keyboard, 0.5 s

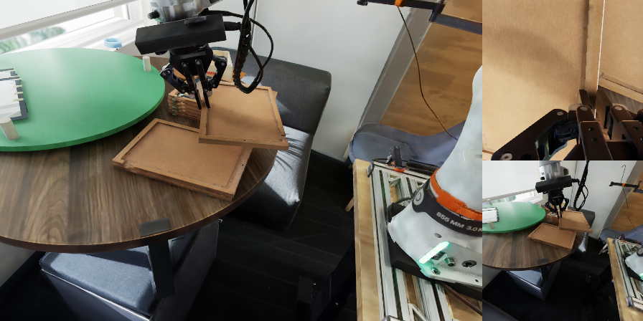R -47 288 522, 27 96 2, -96 27 -6, 14. Camera 391, 8 65 76, 99 -12 0

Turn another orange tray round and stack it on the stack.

> d19 w60 e29 x14
